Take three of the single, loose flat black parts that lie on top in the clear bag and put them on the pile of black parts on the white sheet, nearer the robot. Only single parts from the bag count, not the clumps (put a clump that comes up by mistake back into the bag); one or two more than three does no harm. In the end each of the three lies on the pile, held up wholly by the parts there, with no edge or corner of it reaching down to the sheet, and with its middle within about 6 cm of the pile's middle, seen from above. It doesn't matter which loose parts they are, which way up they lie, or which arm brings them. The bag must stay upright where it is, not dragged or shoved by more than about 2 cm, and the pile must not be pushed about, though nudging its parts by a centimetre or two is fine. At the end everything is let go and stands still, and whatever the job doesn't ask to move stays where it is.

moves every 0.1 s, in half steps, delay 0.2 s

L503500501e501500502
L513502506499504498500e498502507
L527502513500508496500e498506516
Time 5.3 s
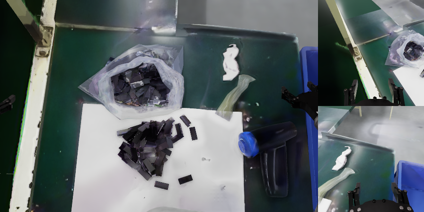C573 R602741338482559579598502521070e595730213 L408706322536557574590501456071e402708204

L539502521502510495500e499508524
L553504526502514495500e498510533
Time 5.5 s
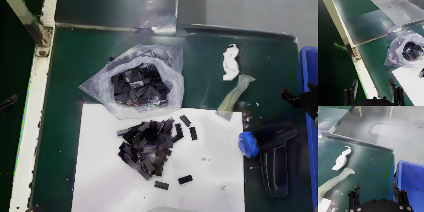C573 R602741338482559579598502521070e595730213 L409706322537557574589501455071e402709204

L566502530502518493500e497510540
L575500533500522494500e496510549
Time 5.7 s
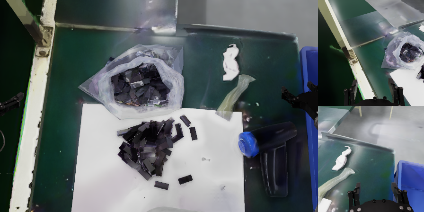C573 R602741338482559579598502521070e595730213 L414707324541556572587499451071e402710207

L586500533500524494500e496508555
L595498533502526495500e497506557
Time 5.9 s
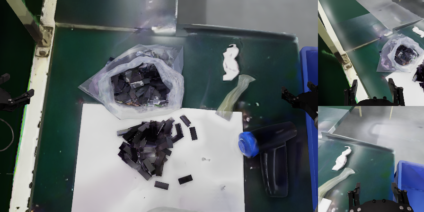C573 R602741338482559579598502521070e595730213 L421708327548555569583497445071e402711212

L602498530500528496500e496504562
L607496526499530498500e497500568
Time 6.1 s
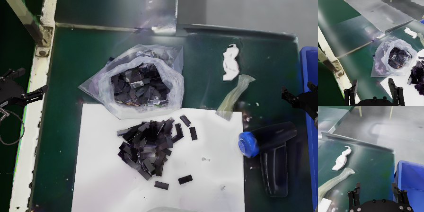C573 R602741338482559579598502521070e595730213 L431708331555554564578495438071e401711217

L609496521500532500500e496494571
L609496515501532502500e496490571
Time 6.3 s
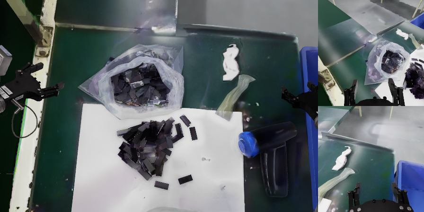C573 R602741338482559579598502521070e595730213 L438708333560553560573494432071e401712222

L607498509500534504500e496484572
L601500505499534509500e495478575
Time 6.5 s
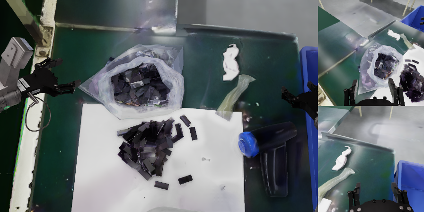C573 R602741338482559579598502521070e595730213 L452708335568553551563494423071e401711230

L591504501499530513500e496470571
L584510495498530516500e494466567
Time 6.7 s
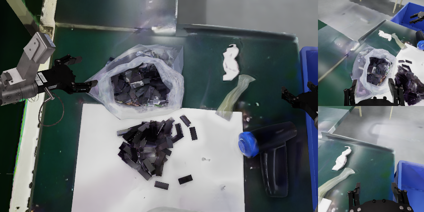C573 R602741338482559579598502521070e595730213 L463708336572555542553494416071e400710237

L572514493496528517500e495462564
L559518492497526519500e496458560
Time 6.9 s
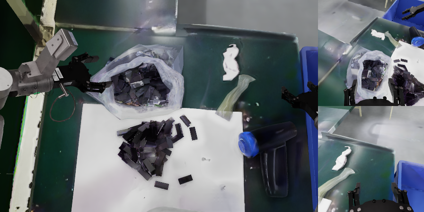C573 R602741338482559579598502521070e595730213 L472709335574559534544496410071e400707244

L546522490498524522500e495456553
L533526491499520524500e495452547
